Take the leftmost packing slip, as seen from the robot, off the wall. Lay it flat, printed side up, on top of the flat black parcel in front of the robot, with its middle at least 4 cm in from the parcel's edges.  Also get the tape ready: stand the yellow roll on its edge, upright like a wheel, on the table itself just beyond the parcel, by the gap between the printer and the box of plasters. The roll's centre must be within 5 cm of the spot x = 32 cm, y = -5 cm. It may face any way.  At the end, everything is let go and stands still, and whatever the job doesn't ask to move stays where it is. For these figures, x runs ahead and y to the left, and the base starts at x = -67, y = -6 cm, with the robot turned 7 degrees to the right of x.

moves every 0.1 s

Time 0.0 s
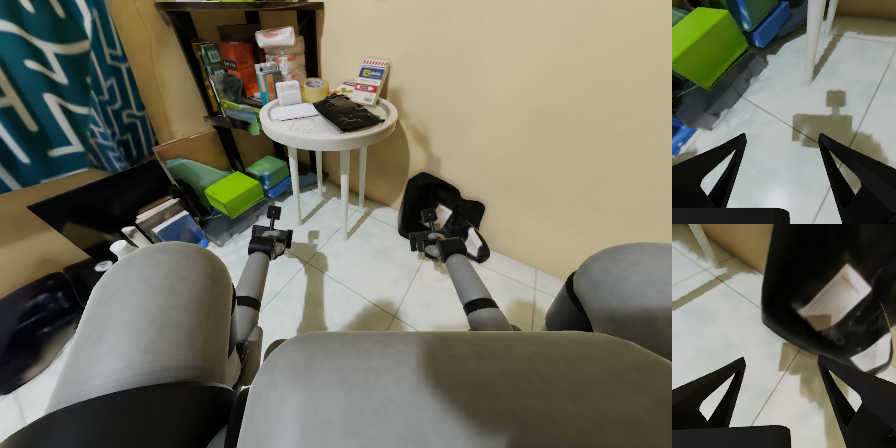C546 R587661383510566575598481503089e578607266 L444658385487563576598521500089e456607266

R500493500e500493500 L500493500e500493500
R501485500e501486500 L501485501e500486501
R501479501e500480500 L500479501e500480501
R501478500e500478500 L500477501e500478501
R501477500e501477500 L500477501e500478501
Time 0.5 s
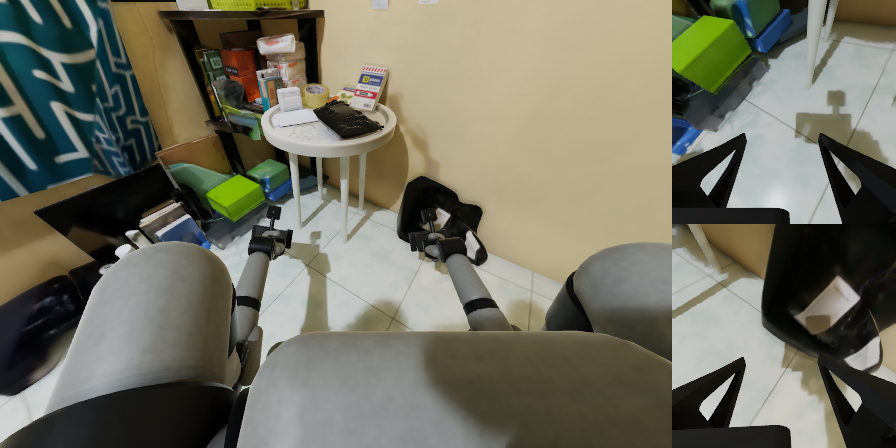C546 R583656386511566575598481503089e573603269 L441653389487563576598521499089e452602271

R501477500e501477500 L500477501e500478501
R501477500e500477500 L500477501e500478500
R501477500e500477500 L500476501e501478500
R501477500e501477500 L501476501e501478500
R501477501e501477500 L501477501e500478500
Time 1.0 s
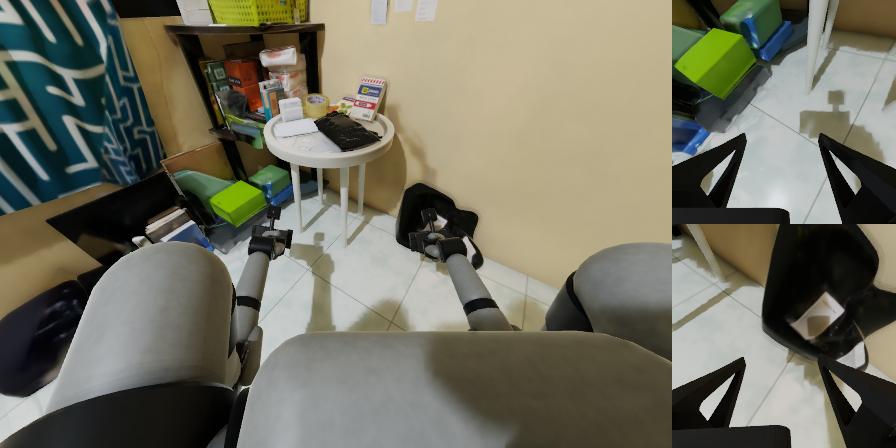C546 R583654384509566575598481505089e576601266 L441651384486563576598521501089e454601265

R501477500e501477500 L500477501e500478500
R501477500e500477500 L500477500e500477500
R501477500e500477500 L500477500e500477500
R501477500e501477500 L500476501e500478501
R501477501e501478500 L501476502e500478501
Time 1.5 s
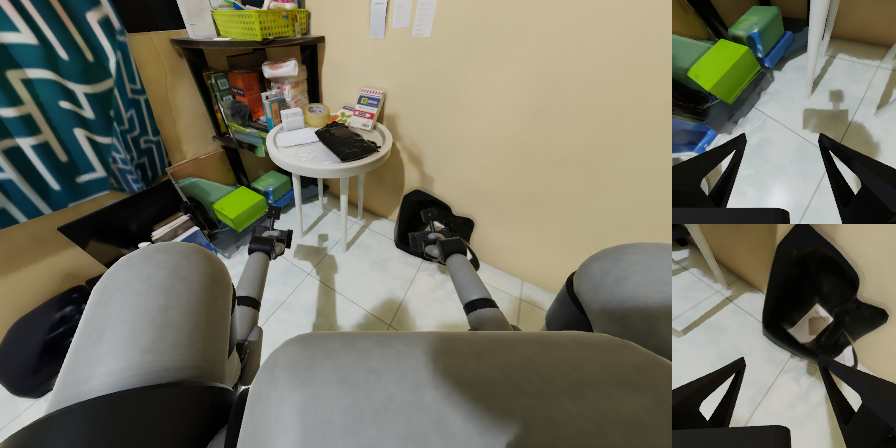C545 R586652385508566575598481506089e580599267 L443649383485563576598521502089e458598265

R502477501e500478500 L501477501e500478501
R501477500e500478500 L500477501e500478500
R501477500e500477500 L500477501e501477500
R501477500e501477500 L500477500e500477500
R501477500e501477500 L501476501e500477500
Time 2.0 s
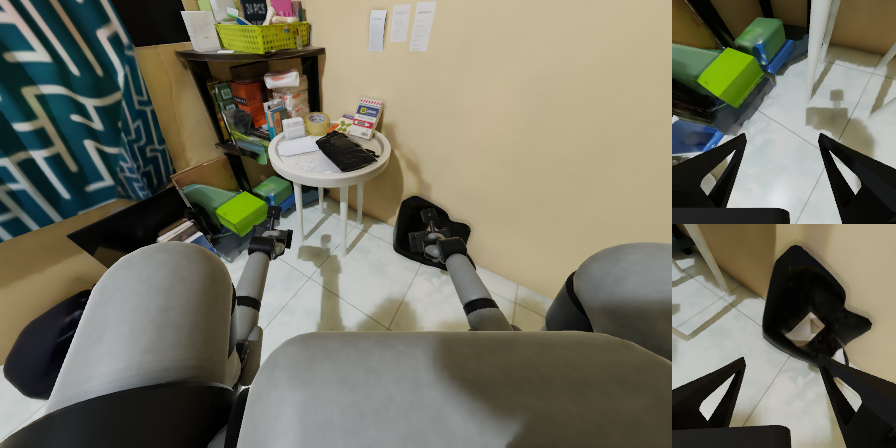C546 R583655385510566575598481504089e574602267 L440652386487563576598521500089e453601267

R501477500e500478500 L500476501e500478500
R501477500e500478500 L500477501e500478500
R501477500e501477500 L500477500e501478500
R501477501e501477500 L500477501e500478500
R501477500e501477500 L500477501e500477501
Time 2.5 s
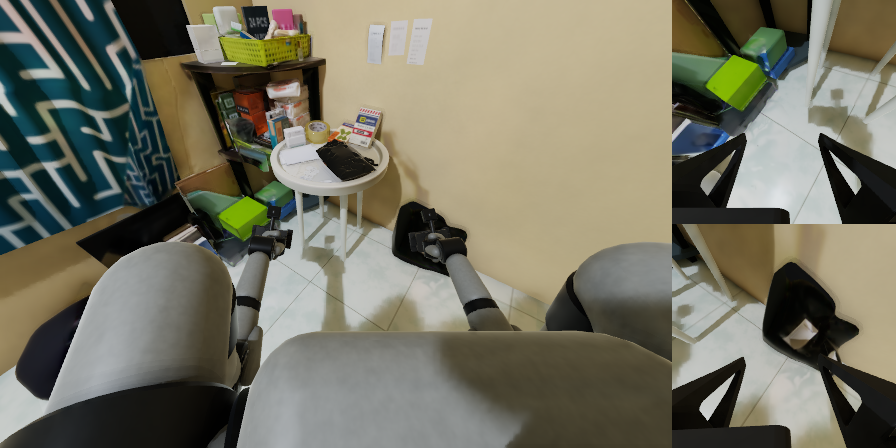C546 R586655384510566575598481504089e577603266 L443652385486563576598521500089e456602266

R501477500e500478500 L500477501e500477501
R502477500e500477500 L501476501e501477500
R501477500e501477500 L500476501e500478500
R501476501e501478500 L500477501e500478500
R501477501e501478500 L500477501e500478500
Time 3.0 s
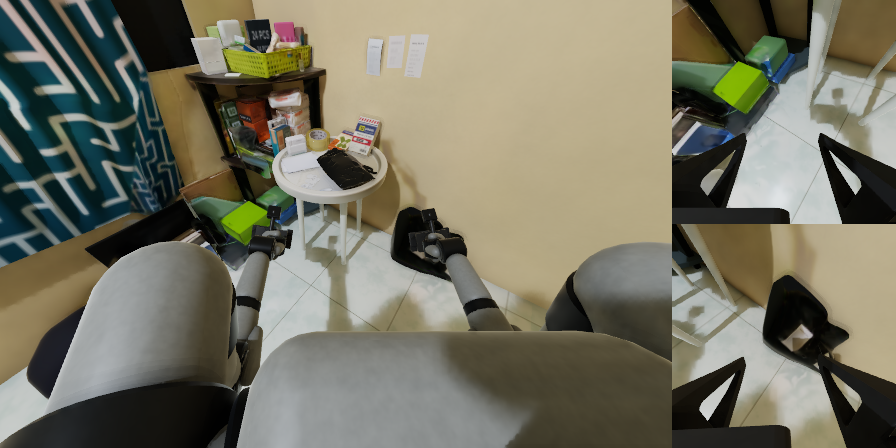C546 R585652385510566575598481504089e577599267 L443649387487563576598521500089e455598268

R501478500e500477500 L501477501e500478500
R501477500e500477500 L501477500e501477500
R501477500e501477500 L500477500e501477500
R501477500e501477500 L500477501e500477500
R501477500e500478500 L500476501e500478501
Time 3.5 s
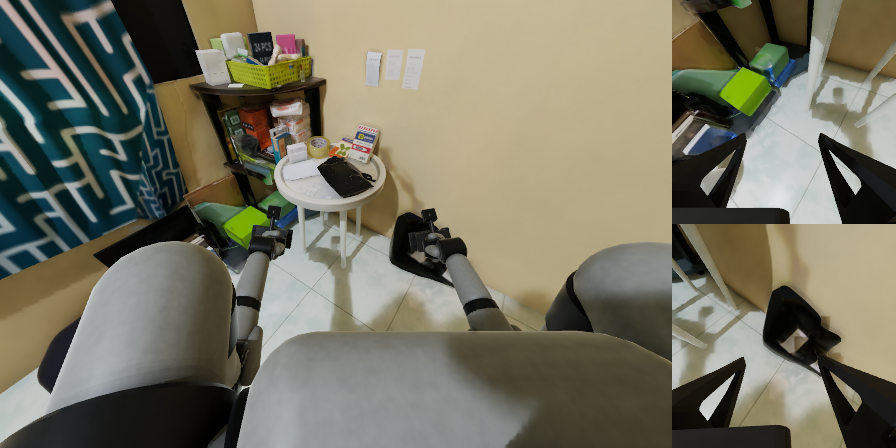C546 R580654388510566575598481504089e572601270 L438651389486563576598521500089e450600270

R501477500e500478500 L500476501e500478501
R501477501e501478500 L501477501e500478501
R501477501e501477500 L501477501e500478501
R501477500e501477500 L500476501e500477501
R501476500e500477500 L500477501e500477500
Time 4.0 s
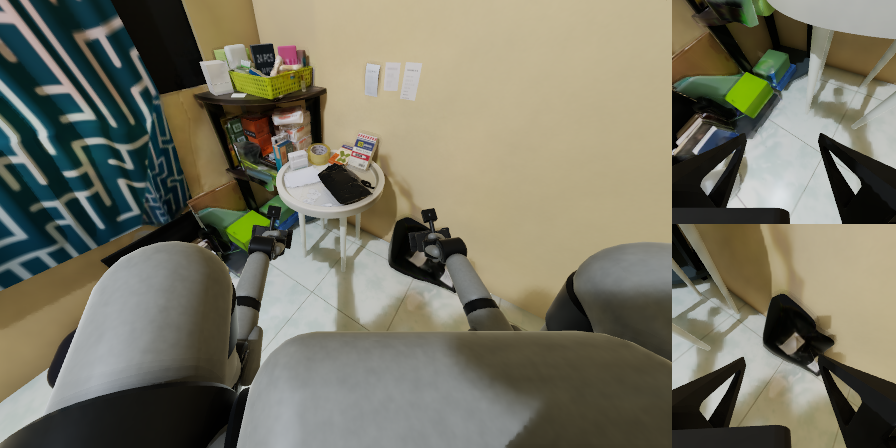C546 R584655386510566575598481504089e575602268 L441652387487563576598521500089e454601269

R501476500e500477500 L500477501e500477500
R501477500e501478500 L500477501e500478500
R501477501e501477500 L500476501e500478500
R501477501e501477500 L500477501e500478500
R501477500e500477500 L500477500e501478500
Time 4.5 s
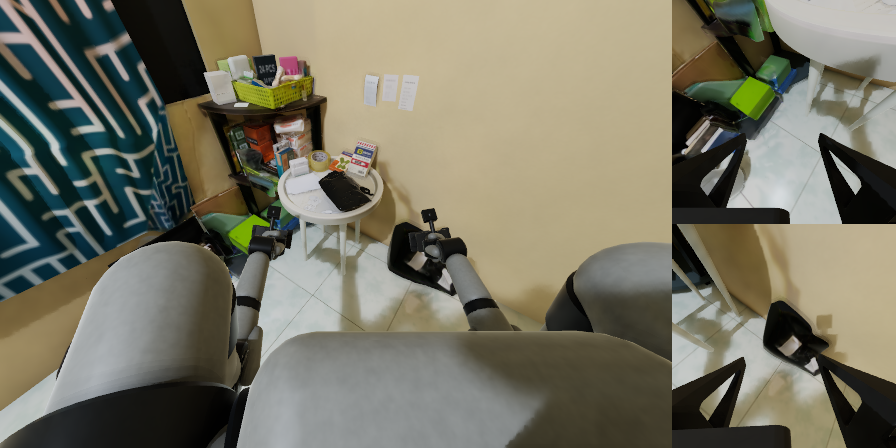C546 R582651384510566575598481503089e573598267 L439648386487563576598521500089e451598267

R502476500e500477500 L500477500e501478500
R501477500e501477500 L501477501e500477500
R501477501e501478500 L500476501e500477501
R501477500e501478500 L500476501e500478500
R501477500e501478500 L500477501e500478500
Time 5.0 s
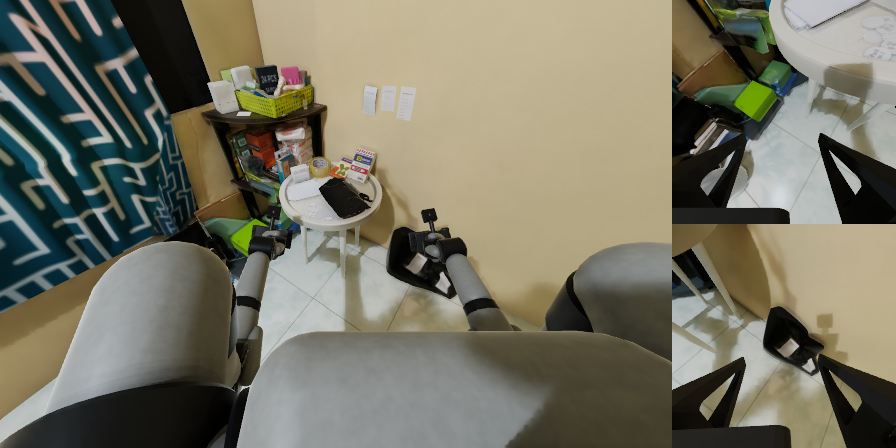C546 R585651383510566575598481504089e577598265 L443648384487563576598521500089e455598266

R501477500e500477500 L501477501e500478501
R501477500e500477500 L500477500e500478500
R501477500e501477500 L500477500e500478500
R501477500e501477500 L500477501e501478500
R502477500e501477500 L500477501e500477501
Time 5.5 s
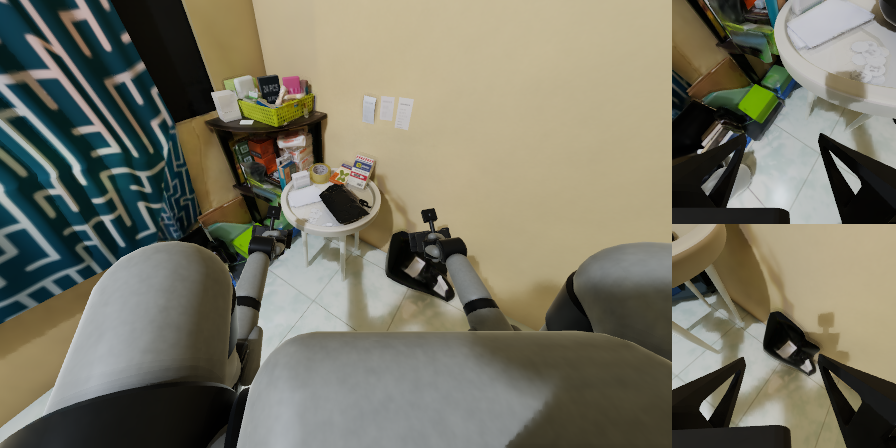C546 R584655385510566575598481504089e575602268 L441652386486563576598521500089e454602267

R502477500e500477500 L501477501e500477500
R501477500e500477500 L501477501e500478500
R501483500e501484500 L500483501e501484500
R501490500e501491500 L500489501e500491500
R501496500e500496500 L500495500e500496500
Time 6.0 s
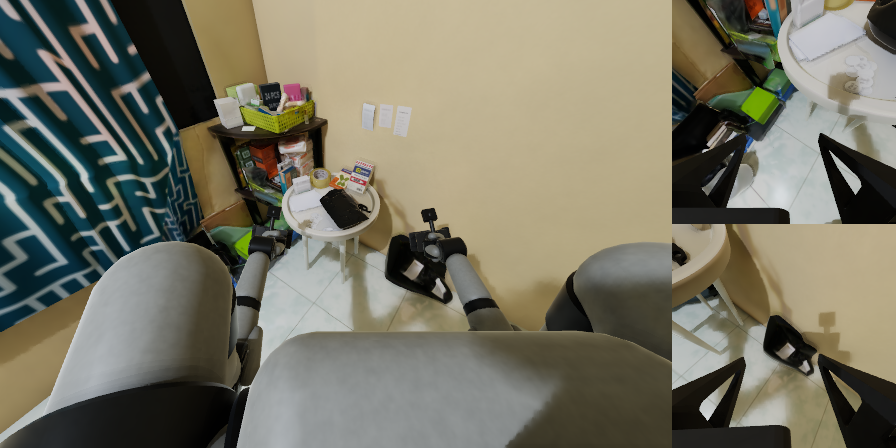C545 R585654385510566575598481503089e575602267 L442652387487563576598521499089e454601268

R501498500e500497500 L500498500e501498500
R501498500e500498500 L500498501e501498500
Re500498500 L501497501e500498501
L500498501
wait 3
R503501497e502500496
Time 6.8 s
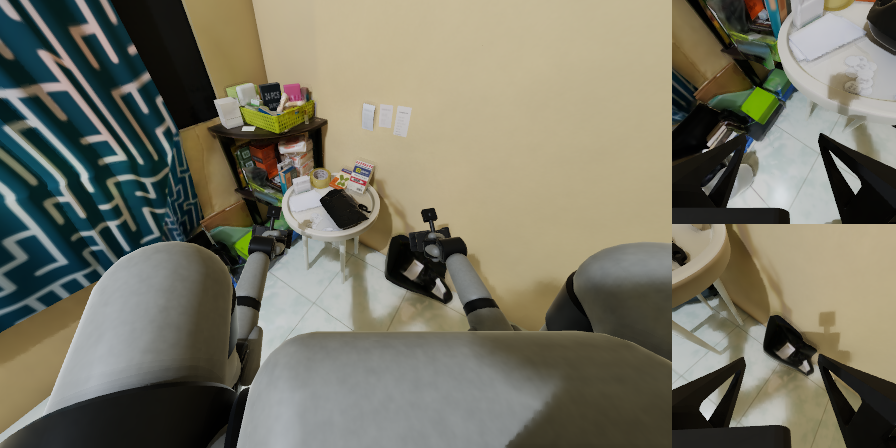C545 R585654385510566575598481503089e576602265 L442652387487563576598521499089e454601268

R510505486503499502500e507503483
R518508472506497504500e515505465
R525515454507495506500e522505447
R521512443507491506500e526501436
R509501438509487505500e527494430
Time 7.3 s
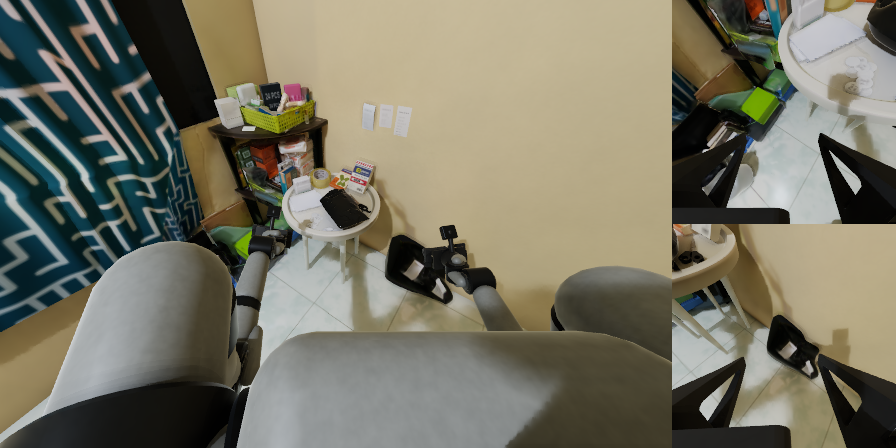C545 R592655368498555583599489510089e584603246 L442651387487563576598521499089e454601268

R493489437511483505500e528485430
R475483436510479507500e527477433
R459478438509476508500e525472442
R449473443508476508500e522470452
R447474449506478509500e519471464
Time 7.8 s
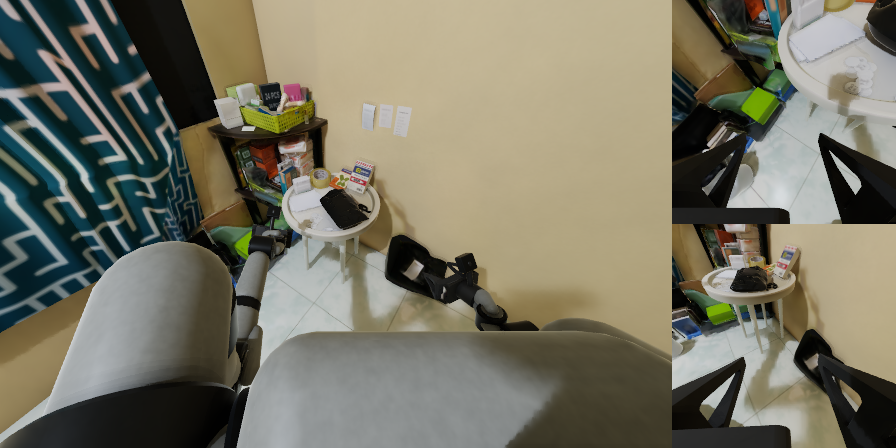C545 R577643340462537585591497542089e595594218 L442651387487563576598521499089e454601268

R455478459505483508500e514476475
R471487473503489505500e509484486
R487495488501495502500e504492495
R498498497
R500496501
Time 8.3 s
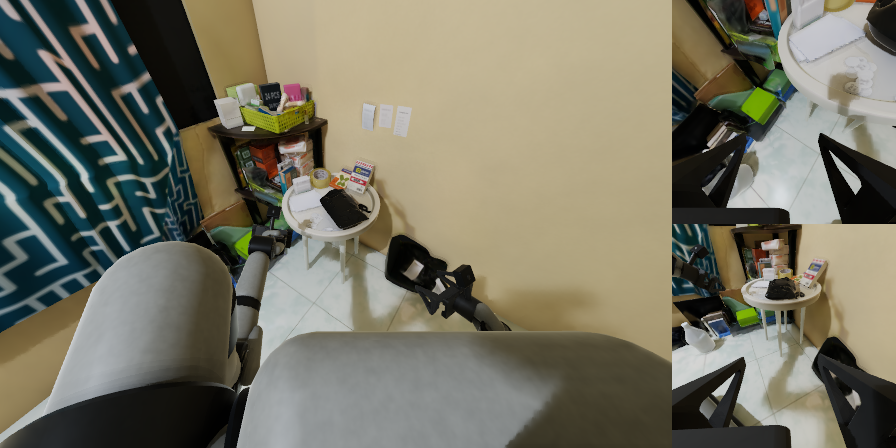C545 R567640331450532580585501553089e598588211 L442651387487563576598521499089e454601268

R500496501
R499497500
R499497500
R499497500
R500498500
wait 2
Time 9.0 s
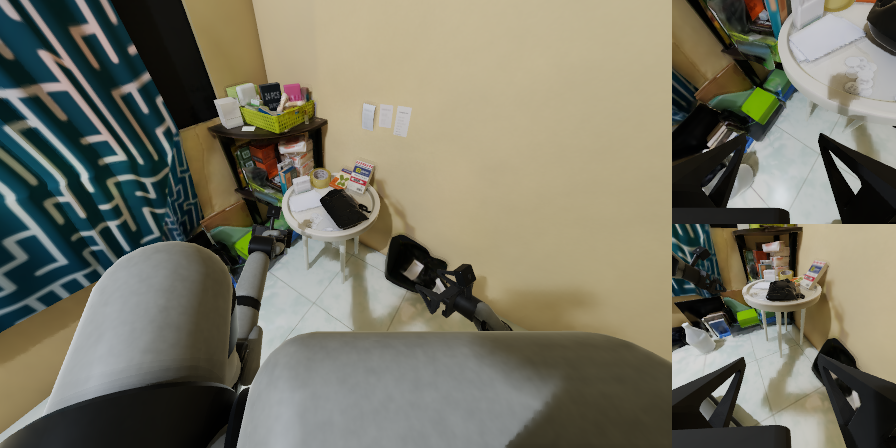C545 R567639331449531580585501553089e598588212 L442651387487563576598521499089e453601269

hold
L504495503501501500500e498498501
L515485511502505499500e492493506
L531472520503511498500e485486512
L544459526505516497500e478479518
L551452524504520497500e471471521
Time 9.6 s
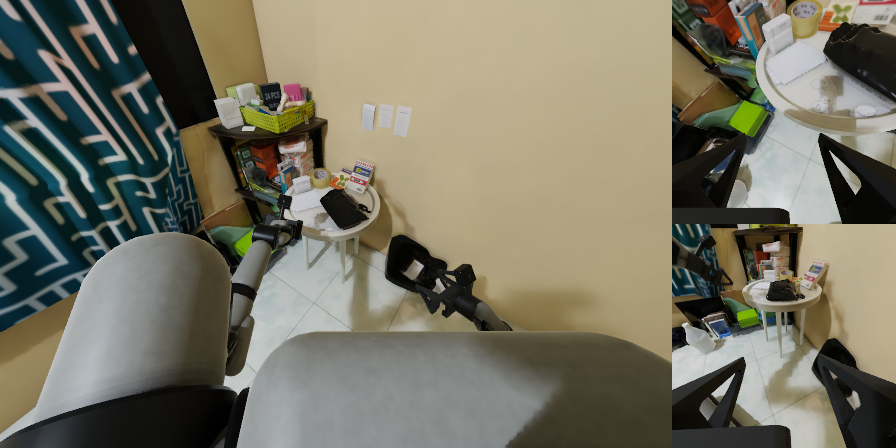C545 R567639331449531580585501553089e598588212 L457642394503561579597517484089e447595273

L554454515502522498500e467464522
L550459503499522499500e465457521
L541468490496521500500e465451518
L527477479492518501500e465446514
L512485470489514502500e468444510
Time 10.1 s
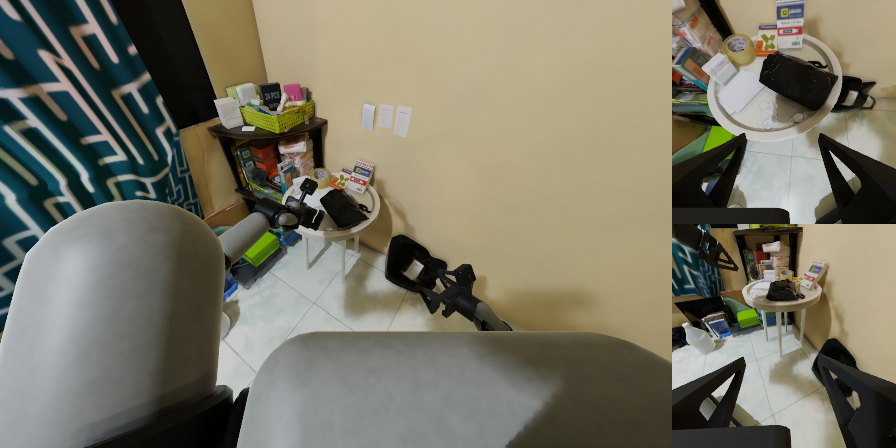C545 R567639331449531580585501553089e598588212 L480628389532567567586510450089e431574282

L498490465488510503500e472444504
L487494464488506503500e476446499
L479495466488503503500e480451496
L477494471490500502500e485459494
L481494477493499501500e489469493
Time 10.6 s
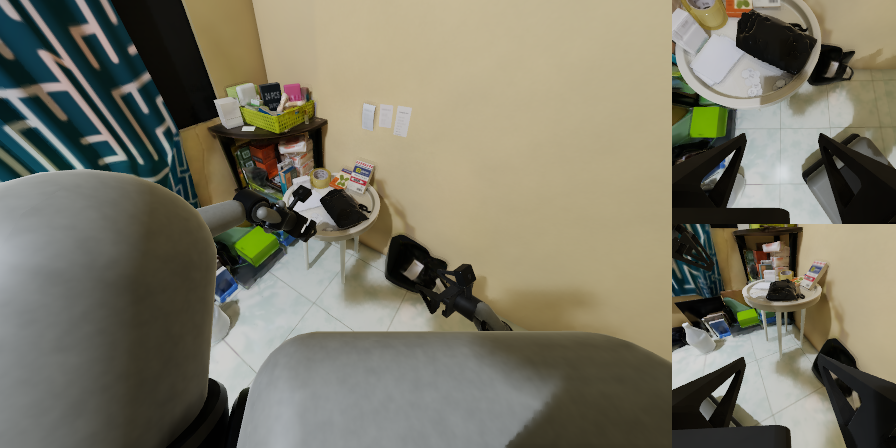C545 R567639331449531580585501553089e598588212 L474627371534580549582500442089e421552282

L488496486496499501500e494481495
L495497495e498492498
L501497499
L503499499
L502499499
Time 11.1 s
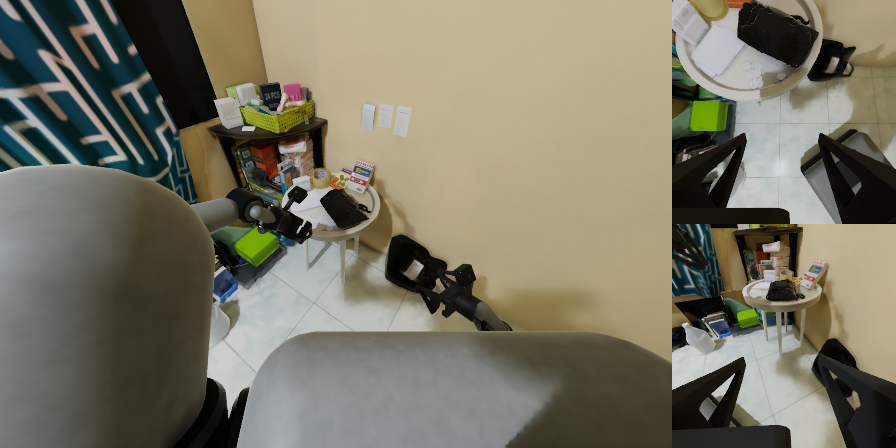C545 R567639331449531580585501553089e598588212 L472626369533582547582500443089e420548281

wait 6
B505500499
B510499499
B515499499
B518498499
B519498499
B519498499
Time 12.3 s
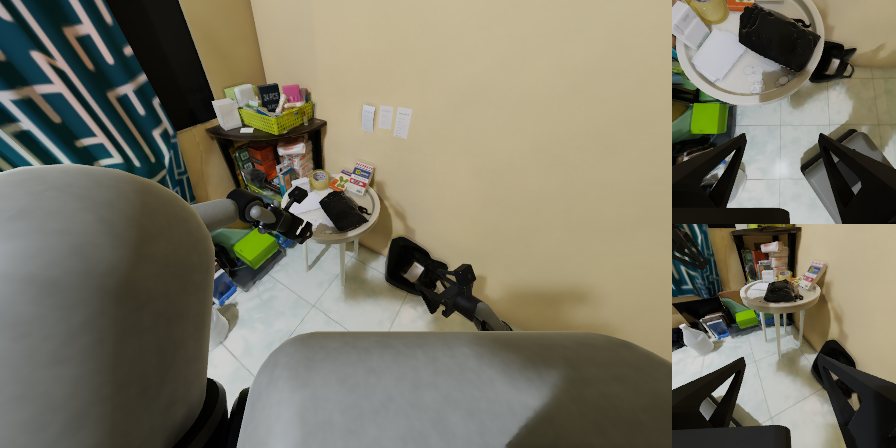C546 R569638328449531580584501554089e600586209 L474625366533582547582500443089e422546278

B519498499
B520498499
B520498499
B520498499
B520498499
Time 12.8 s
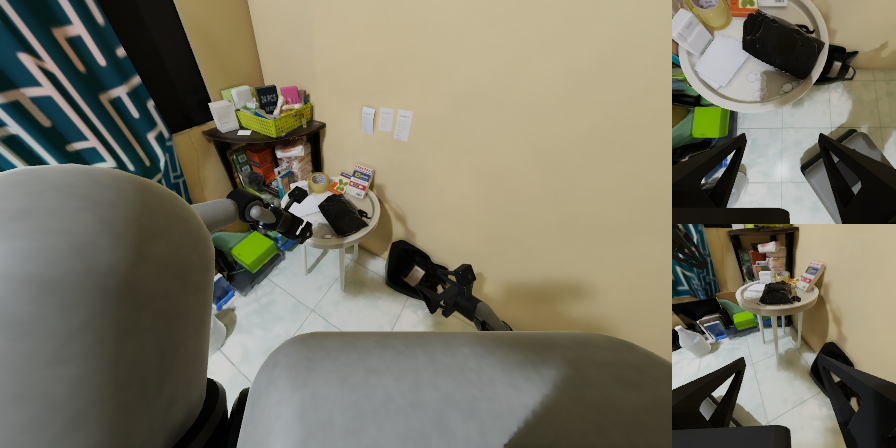C546 R569642329449531580584501554089e601591210 L474629366533582547582500443089e422550278

B519497499
B519497499
B519497500
B519498499
B520498499
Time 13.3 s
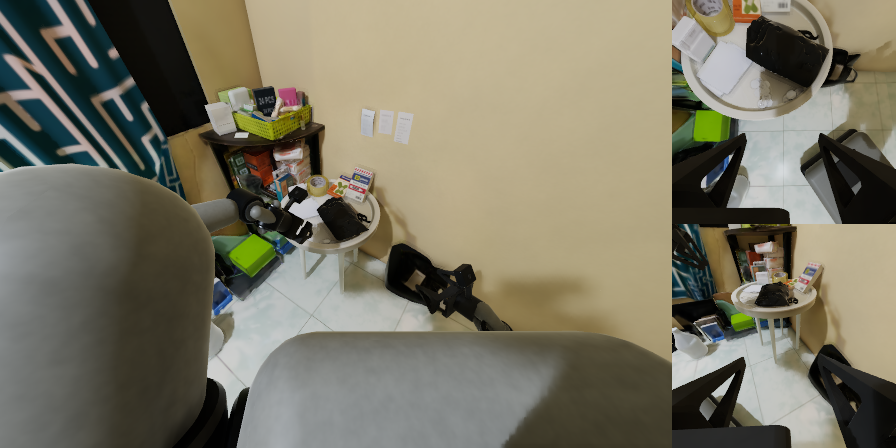C545 R569637332449531580584501554089e600586213 L474625370533582547582500443089e422546282

B520498499
B520498499
B520498499
B520498499
B519497500
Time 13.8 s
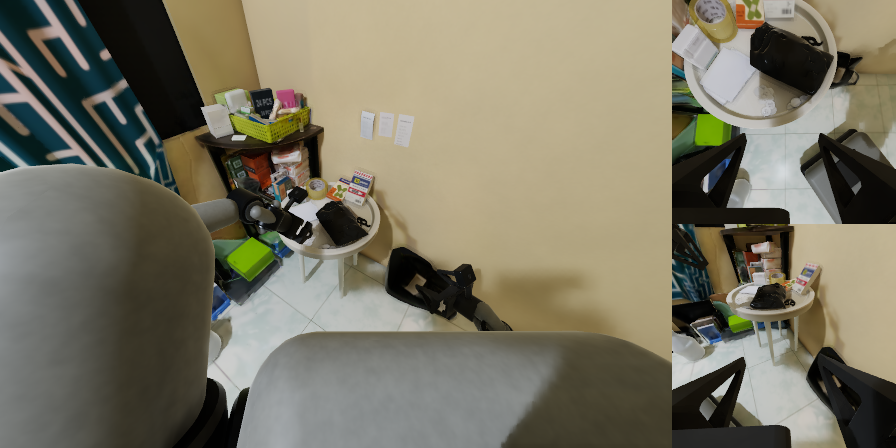C545 R566641333449531580584501554089e598590213 L471628370533582547582500443089e419549281

B519497500
B519497499
B519498499
B520498499
B520498499
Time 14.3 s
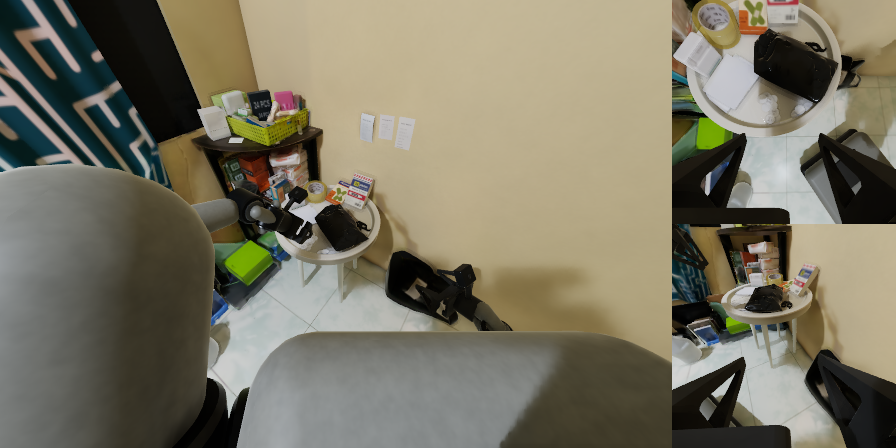C546 R566642332447531579583501555089e600591213 L470629367532582548583500445089e420551278

B520498499
B520498499
B520498499
B519498499
B519497499
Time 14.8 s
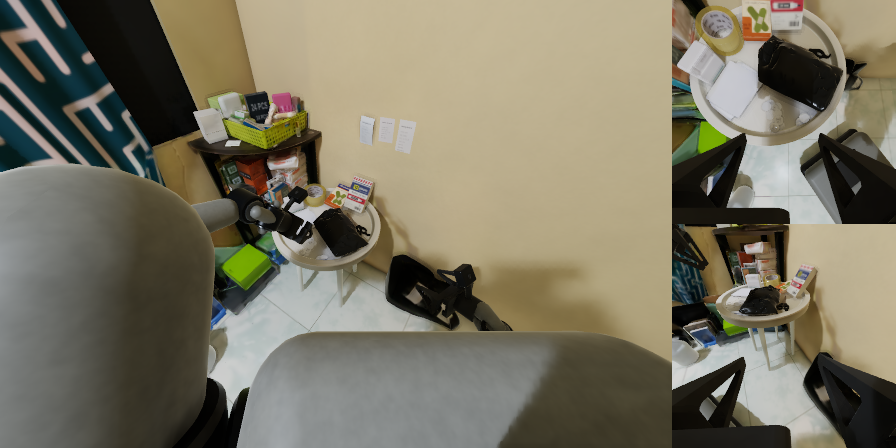C546 R571640333448531579584501555089e605588214 L476627369532582548583500444089e425548280

B519497499
B519497499
B520498500
B520498500
B520498499
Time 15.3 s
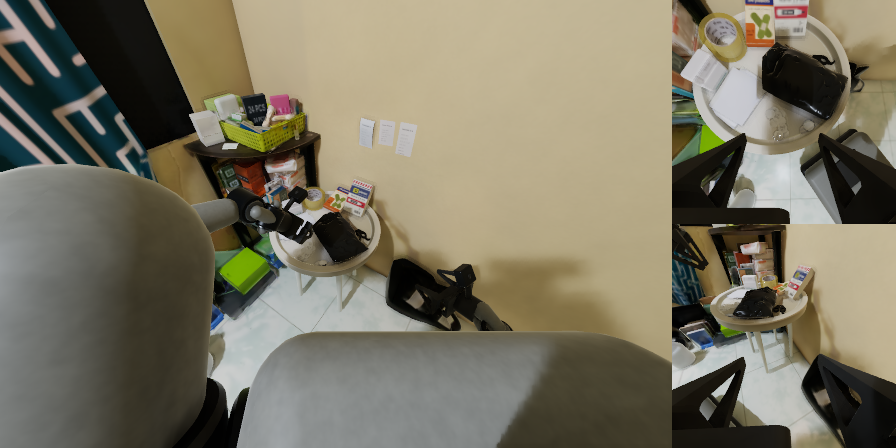C546 R563640334449531580584501554089e595589214 L468627370533582547582500443089e417549282

B520498499
B520498499
B519498499
B519497499
B519497499
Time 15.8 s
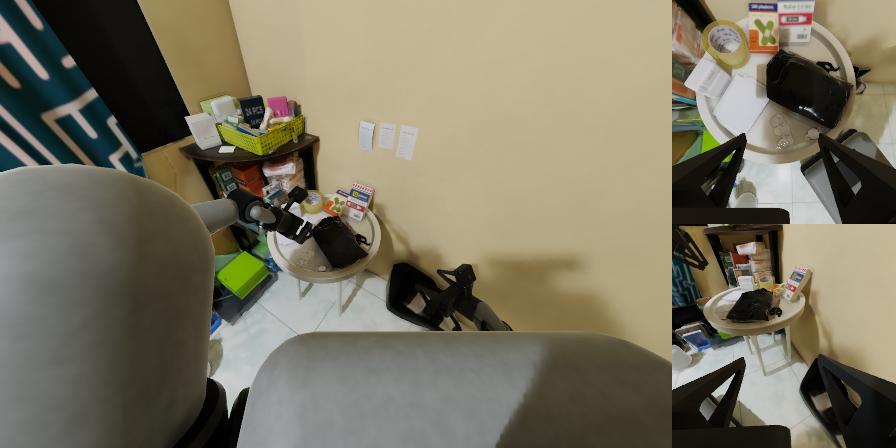C546 R565640330450531581585501553089e595589210 L470627368533582547582500442089e417549280

B519497499
B520498499
B520498499
B520498499
B520498499
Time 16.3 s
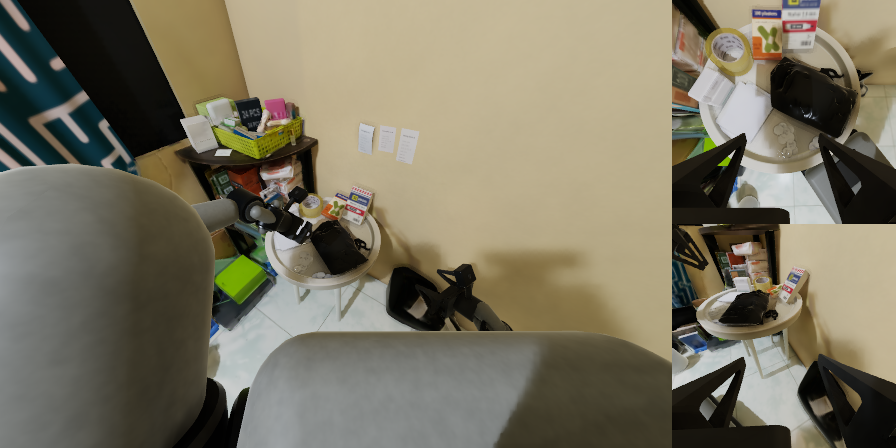C546 R566642331449531580584501554089e597590212 L471629368533582547582500443089e419550280

B520498500
B519498500
B519498499
B519497499
B519497499
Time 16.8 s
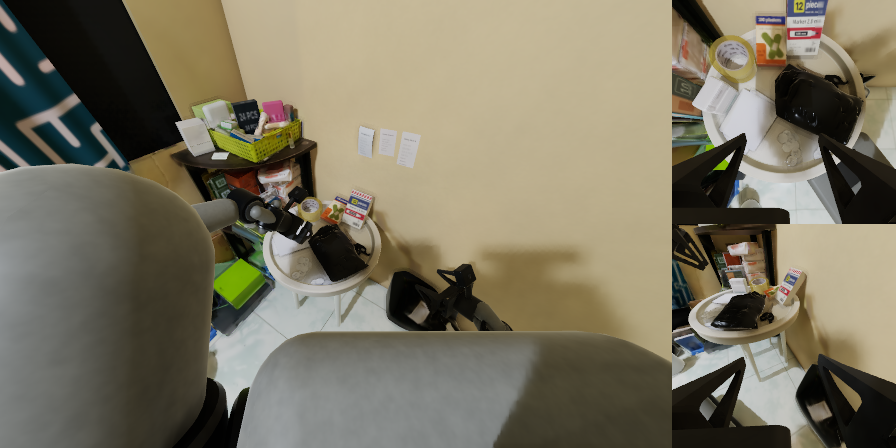C546 R567638331449531580584501554089e599587212 L472625368533582547582500443089e421547280

B520497499
B520498499
B520498499
B520498499
B520498500
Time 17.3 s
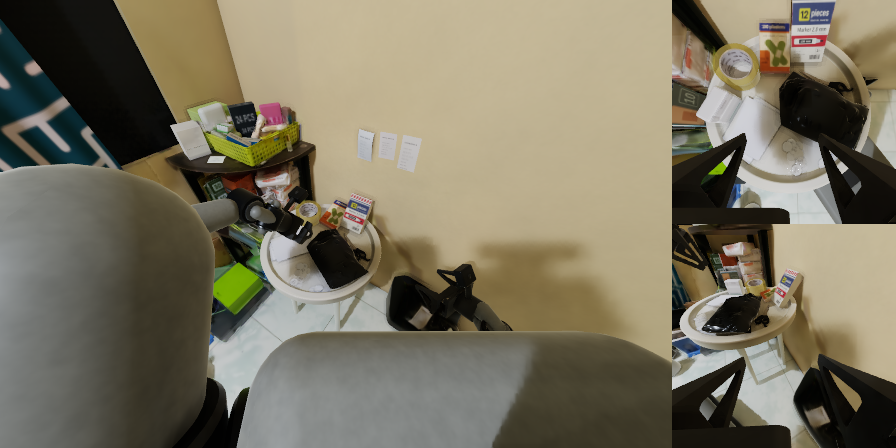C546 R564642331449531580584501554089e596591211 L469629368533582547582500443089e417551279

B519498500
B519498499
B519498499
B519497499
B520497499
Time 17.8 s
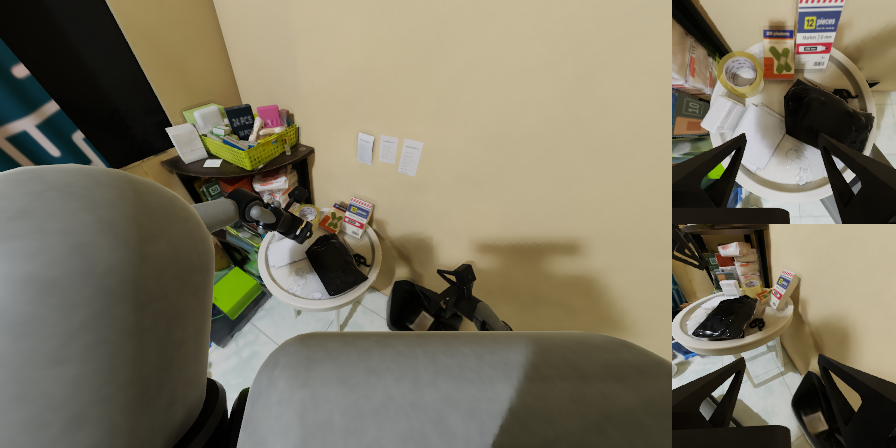C545 R563636335448531579584501555089e597585216 L468623370532582548583500444089e417545281

B520497499
B520498499
B520498499
B520498499
B519498499
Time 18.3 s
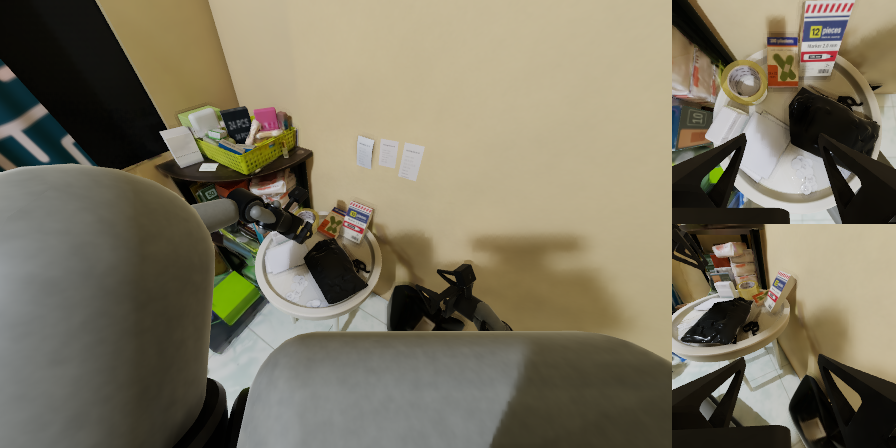C546 R568641330449531580584501554089e600590211 L473628367533582547582500443089e421550279

B519498499
B519498500
B520498499
B520497499
B520497499
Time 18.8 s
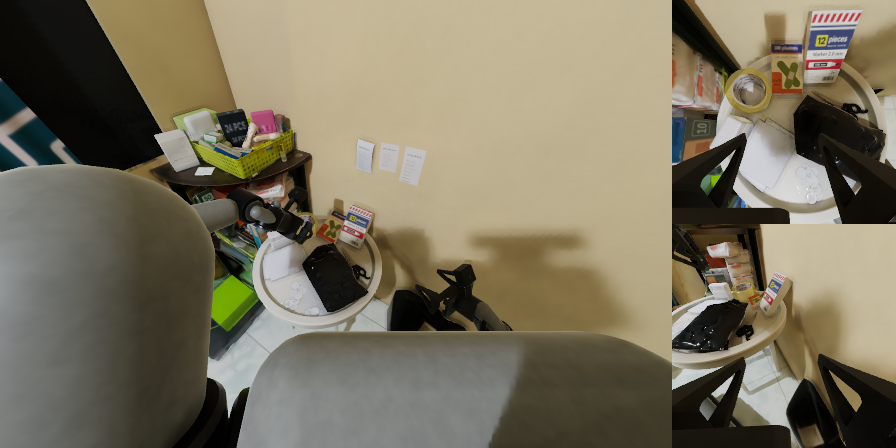C546 R568638332449531580584501553089e599587212 L473626369533582547582500443089e421547281

B520497499
B519498499
B519498499
B519498499
B520498500
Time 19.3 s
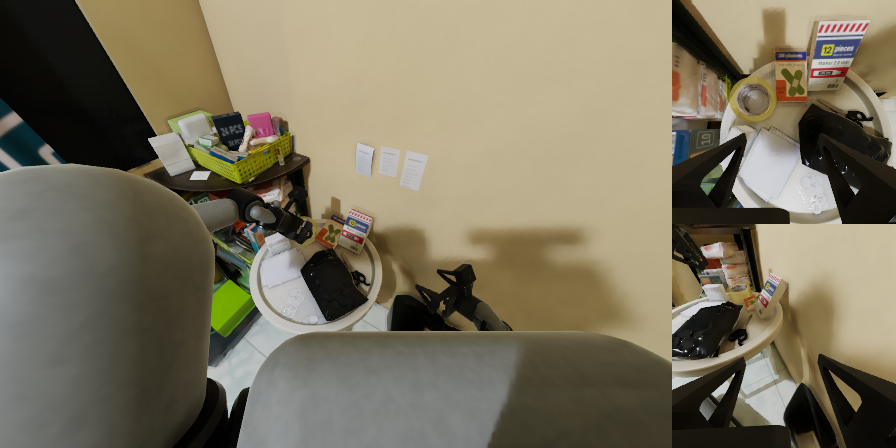C546 R565643334449531580584501554089e597592214 L470630371533582547582500443089e418552282

B515498500
B510498500
B505499500
hold
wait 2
L503511509500500500487
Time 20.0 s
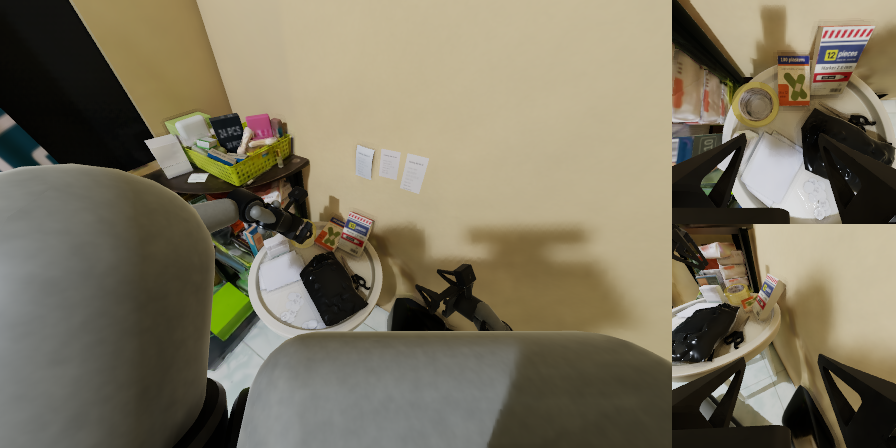C546 R566637333449531580585501553089e597585214 L471624371533582547582500443086e419546283

L506523518500500500487
L509521516499500499493
L513520513499501498487
L510518517500501499486
L509518517500500499491
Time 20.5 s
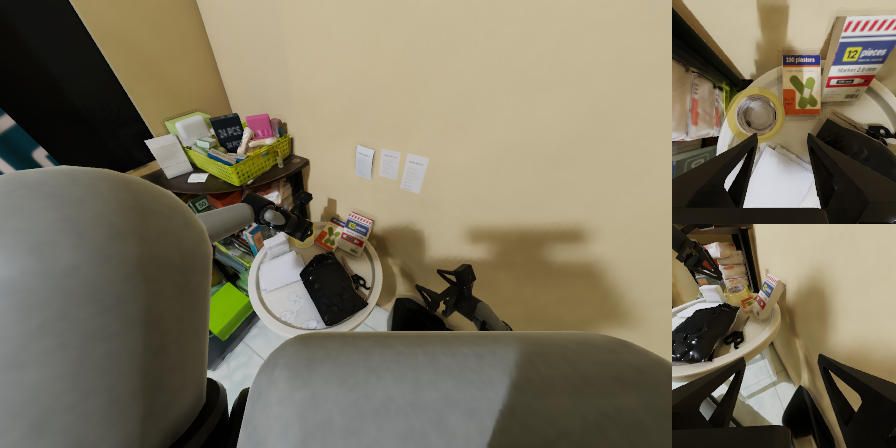C546 R566637333449531580585501553089e597585214 L473634379532582547582500443061e425554289

L509512508
L508509507500501499487
L505508509501500499487
L505509509500500499491
L507508506
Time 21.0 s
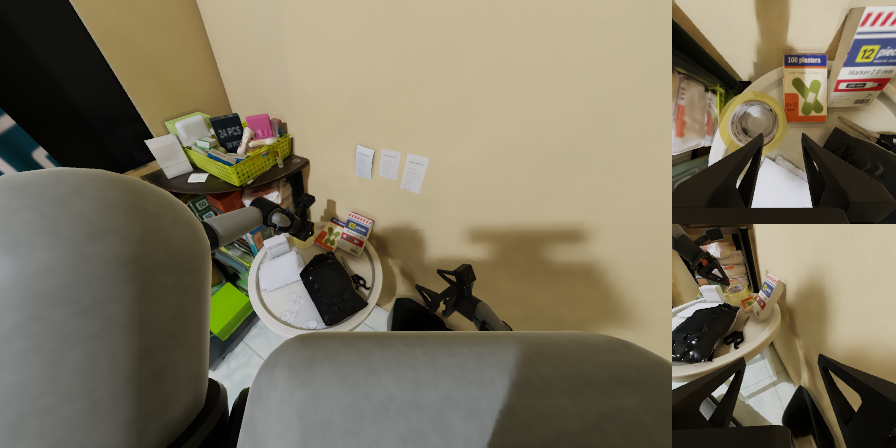C546 R566637333449531580585501553089e597585214 L474639383533582547582500443047e430558292

L506506506
L505506505
L504506505
L505506505
L505504505
